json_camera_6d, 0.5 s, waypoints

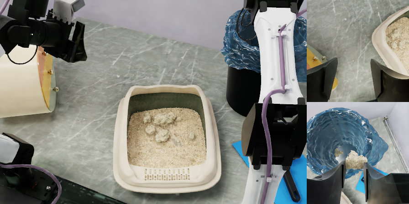R 312 -197 899, 61 -15 78, 74 46 -49, 33. L -207 -136 996, 50 -6 87, 80 42 -43, 60. Camera 903, -2 -69 -73
{"right": {"position": [0.312, -0.197, 0.899], "rotation": [0.282, -0.877, -0.389, 0.741, 0.457, -0.492], "gripper": 0.033}, "left": {"position": [-0.207, -0.136, 0.996], "rotation": [0.338, -0.905, -0.259, 0.799, 0.422, -0.428], "gripper": 0.060}}

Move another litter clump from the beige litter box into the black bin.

{"right": {"position": [0.341, -0.217, 1.053], "rotation": [0.297, -0.895, -0.334, 0.787, 0.427, -0.445], "gripper": 0.000}, "left": {"position": [-0.207, -0.136, 0.996], "rotation": [0.339, -0.904, -0.259, 0.800, 0.422, -0.427], "gripper": 0.060}}
